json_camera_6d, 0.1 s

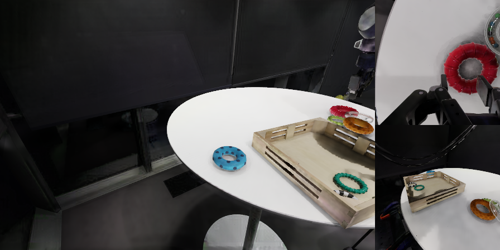R 685 -121 737, 4 88 48, -88 26 -41, 42. Camera 360, -4 -88 -48
{"arm": {"position": [0.685, -0.121, 0.737], "rotation": [0.481, 0.402, -0.779, -0.876, 0.262, -0.406], "gripper": 0.042}}

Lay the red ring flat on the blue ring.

{"arm": {"position": [0.688, -0.120, 0.750], "rotation": [0.505, 0.395, -0.768, -0.862, 0.273, -0.427], "gripper": 0.042}}
